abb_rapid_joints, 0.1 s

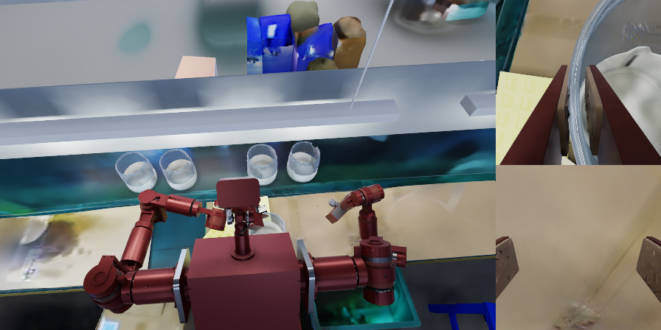R joints 159 -59 -87 -115 38 133 -25, 338 -427 104, 25 -1 -97, 59 -79 16, 74. L joints -25 95 4 -102 -57 59 -33, 321 -96 167, 17 -59 -79, -98 -17 -8, 7. Camera -180 -13 1280, 57 -2 -82, -6 -100 -2
T_ROB_R: MoveAbsJ [158.5,-59.1,-86.5,-115.4,38.1,132.6,-25.0], vmax, fine, tool0;
T_ROB_R: g_MoveTo 74.0;
T_ROB_L: MoveAbsJ [-24.7,95.5,3.6,-101.9,-56.7,58.6,-33.0], vmax, fine, tool0;
T_ROB_L: g_MoveTo 6.9;

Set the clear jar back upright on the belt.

T_ROB_L: g_MoveTo 0.0;
